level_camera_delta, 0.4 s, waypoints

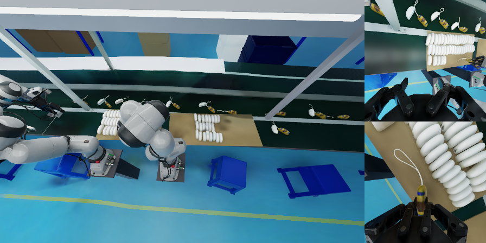R -369 1004 501, 2 100 0, 53 -1 85, 26. L -955 780 542, 31 95 -2, 95 -31 -5, 90. Camera 1084, 0 86 51, 100 0 0

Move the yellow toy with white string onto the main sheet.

R489546503499501503474 L500500500500501499500
